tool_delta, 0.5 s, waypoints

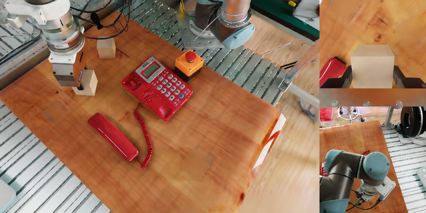R -222 544 402, 0 100 0, 5 0 100, 60. Camera 653, 3 87 49, 100 -3 0

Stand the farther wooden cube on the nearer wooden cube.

R496646480500500492486
